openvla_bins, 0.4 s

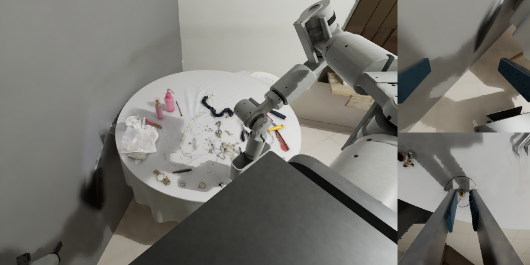R 179 194 766, 1 67 74, 81 -44 40, 16. L -552 427 670, -32 0 95, 89 -34 30, 94. Base. Head -38 47. Camera 722, 0 -68 -73

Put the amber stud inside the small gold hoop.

136 82 118 127 126 126 41 128 128 128 128 128 128 255 128 128 128 128 128
